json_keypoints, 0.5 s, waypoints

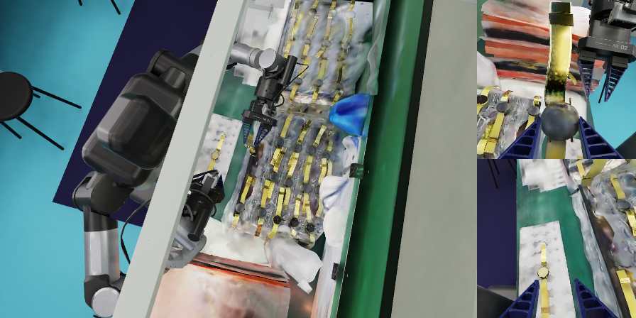R 226 22 319, -15 81 -57, 99 10 -12, 35. L 289 166 390, 16 -95 -27, -93 -24 27, 38. Camera 393 -116 1391, -11 21 -97, 88 48 0
{"right": {"points": [244.4, -74.8, 387.0, 199.1, 19.6, 322.4, 253.6, 25.2, 315.8]}, "left": {"points": [270.0, 280.0, 422.6, 262.3, 159.4, 397.4, 316.4, 173.1, 381.8]}}

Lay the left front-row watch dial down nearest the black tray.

{"right": {"points": [266.7, -81.8, 441.8, 225.4, 31.1, 414.9, 280.1, 34.9, 404.8]}, "left": {"points": [247.6, 252.7, 432.6, 261.2, 136.6, 461.6, 279.9, 138.9, 455.1]}}
